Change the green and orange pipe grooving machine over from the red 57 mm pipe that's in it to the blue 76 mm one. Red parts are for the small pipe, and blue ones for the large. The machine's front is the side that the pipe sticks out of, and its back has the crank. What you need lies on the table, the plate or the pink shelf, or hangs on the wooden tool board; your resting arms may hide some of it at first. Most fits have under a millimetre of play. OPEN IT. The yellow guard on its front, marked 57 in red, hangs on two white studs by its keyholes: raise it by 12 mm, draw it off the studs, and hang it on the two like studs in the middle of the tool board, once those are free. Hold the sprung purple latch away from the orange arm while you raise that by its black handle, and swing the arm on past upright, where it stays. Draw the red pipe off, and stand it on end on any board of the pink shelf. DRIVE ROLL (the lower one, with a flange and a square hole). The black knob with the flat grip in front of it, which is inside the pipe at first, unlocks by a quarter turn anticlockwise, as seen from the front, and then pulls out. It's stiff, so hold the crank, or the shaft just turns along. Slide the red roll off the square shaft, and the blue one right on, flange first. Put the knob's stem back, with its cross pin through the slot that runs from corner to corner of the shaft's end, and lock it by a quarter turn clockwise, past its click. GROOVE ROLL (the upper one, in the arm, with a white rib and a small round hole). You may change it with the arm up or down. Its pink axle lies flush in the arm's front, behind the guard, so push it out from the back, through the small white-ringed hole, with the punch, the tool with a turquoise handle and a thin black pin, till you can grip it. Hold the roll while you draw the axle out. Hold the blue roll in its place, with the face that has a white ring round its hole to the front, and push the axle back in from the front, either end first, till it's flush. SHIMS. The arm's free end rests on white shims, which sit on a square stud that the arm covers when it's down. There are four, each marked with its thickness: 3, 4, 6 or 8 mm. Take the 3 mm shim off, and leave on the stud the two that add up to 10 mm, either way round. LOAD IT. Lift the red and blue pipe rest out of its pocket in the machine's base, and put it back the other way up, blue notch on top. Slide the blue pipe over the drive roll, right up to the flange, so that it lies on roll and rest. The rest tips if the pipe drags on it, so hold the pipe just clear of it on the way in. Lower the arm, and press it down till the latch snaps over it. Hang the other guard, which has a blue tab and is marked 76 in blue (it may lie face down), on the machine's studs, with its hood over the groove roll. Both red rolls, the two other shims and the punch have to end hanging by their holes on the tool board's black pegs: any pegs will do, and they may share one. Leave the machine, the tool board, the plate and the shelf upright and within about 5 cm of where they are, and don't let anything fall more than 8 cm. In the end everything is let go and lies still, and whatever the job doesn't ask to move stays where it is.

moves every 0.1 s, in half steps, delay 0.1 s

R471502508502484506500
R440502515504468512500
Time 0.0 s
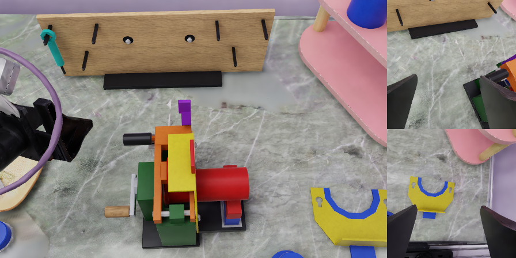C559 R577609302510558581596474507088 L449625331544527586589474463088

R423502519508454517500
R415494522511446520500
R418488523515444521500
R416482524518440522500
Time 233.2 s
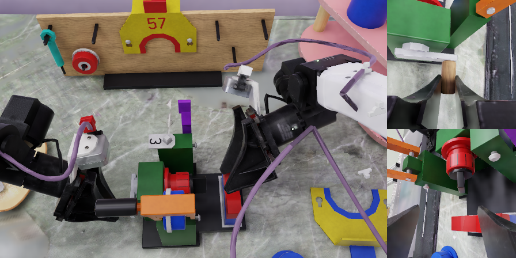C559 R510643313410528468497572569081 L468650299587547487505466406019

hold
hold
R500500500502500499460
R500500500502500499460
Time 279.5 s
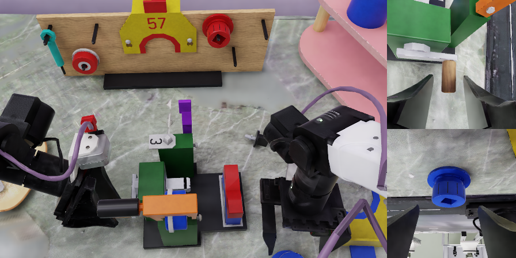C559 R541661288500598480600499493081 L468650299587548487504466406044

R496498470489502499500
R497498471489502499500
R499496473489502499500
R501496479492502499500
R503496485493500498500
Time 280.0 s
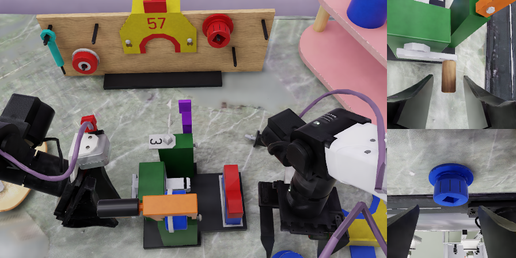C559 R540662286499598478600499493081 L468650299587548487504466406044

R504496489
R503496495
hold
hold
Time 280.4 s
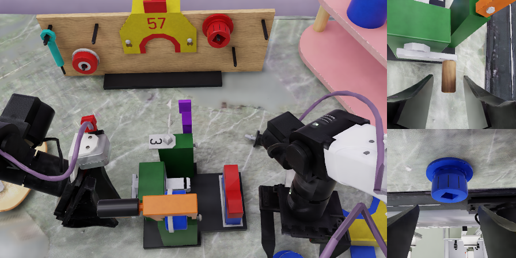C559 R541661284500597475600498492081 L468650299587548487504466406044

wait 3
R498516504503488503500
R498530504505476503500
R499532506505476503500
R497538505504478502500
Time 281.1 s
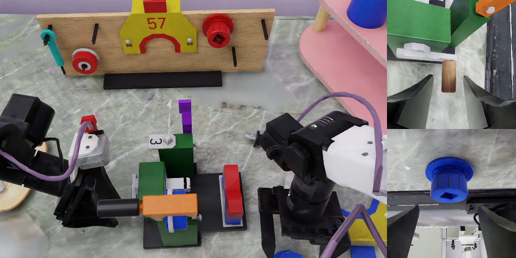C559 R540662283501597475600498496081 L468650299587548487504466406044

R495540507504482502500
R494542505504484502500
R495538504503486500500
R498532504503490500500
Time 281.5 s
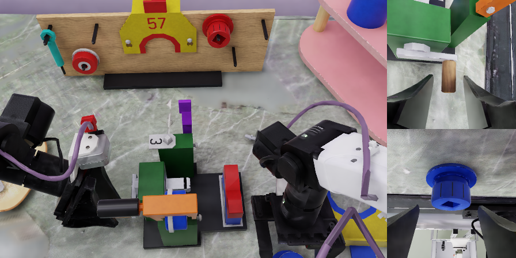C559 R540665283501597476600500504081 L468650299587548487504466406044

R503530503502494499500
R506532498
R507532497
R504528499499496498500
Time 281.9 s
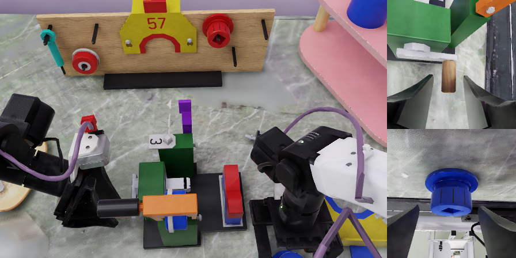C559 R540668282501597475600500505081 L468650299587548487504466406044

R503522503
R501518507
R501516507
R501516507
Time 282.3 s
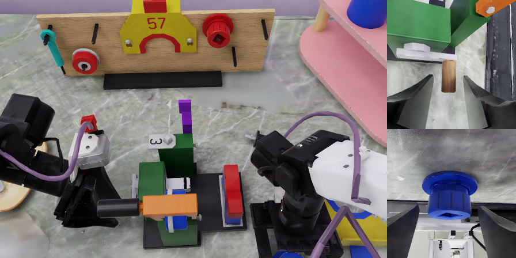C559 R540669281502597475600499505081 L468650299587548487504466406044

R502514506
R503510503
R501504502
hold
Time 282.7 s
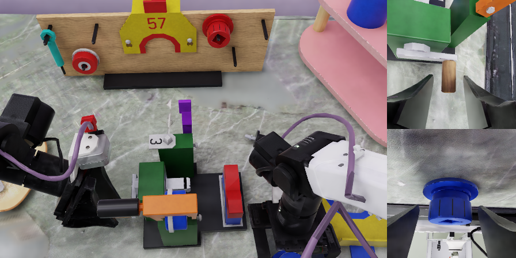C559 R540671282502597475600500507081 L468650299587548487504466406044

hold
hold
hold
R502500499500500500460
R502500499500500500460
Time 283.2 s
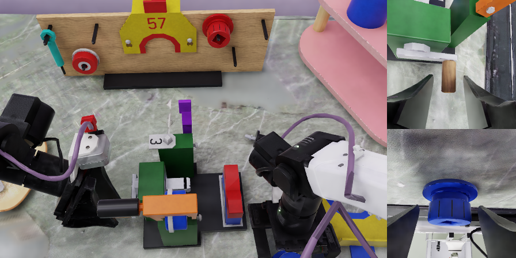C559 R540671282502597475600500507081 L468650299587548487504466406044

R502500499500500500471
R500500500500500500489
R500500500500500500489
R500500500500500500489
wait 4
R502480496
R503462495497500500490
R502456496
R499450498500500500490
